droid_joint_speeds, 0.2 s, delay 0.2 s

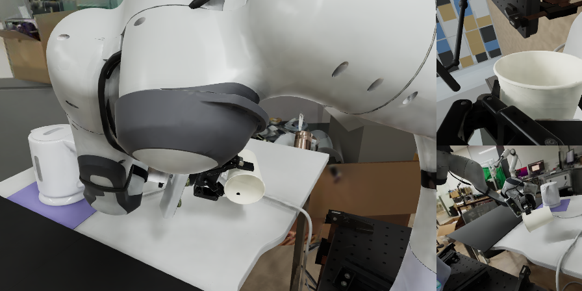R joints 43 70 -54 -106 4 96 55, 364 -217 122, -81 -50 -29, 39 -10 -92, 81. Camera 116 439 529, 39 -82 -42, -90 -43 0

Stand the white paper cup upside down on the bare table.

[0.23, 0.16, -0.04, -0.10, 0.16, 0.43, 0.54, 0.08]
